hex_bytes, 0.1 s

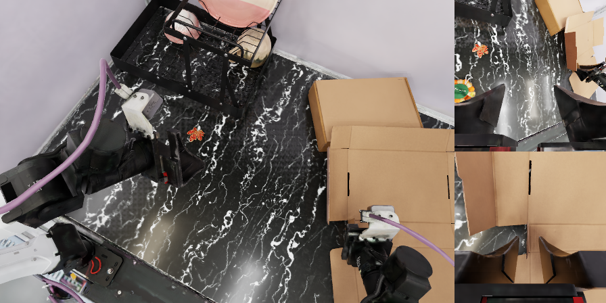R 293 699 64, 10 59 80, 99 -14 -3, 34. L -90 543 194, 66 53 54, 75 -49 -44, 86. Camera 750, -1 94 35, 100 1 0

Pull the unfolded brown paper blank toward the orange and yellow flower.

7F17FB7FA8087EA7FE9A4800800800800800800000
